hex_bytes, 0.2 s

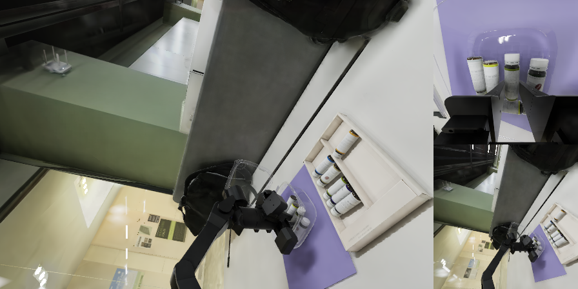R -414 369 439, -2 98 20, 6 20 -98, 19. Camera 390, -45 13 88, 29 96 0

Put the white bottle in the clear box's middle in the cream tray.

7FC800779800800800D9E
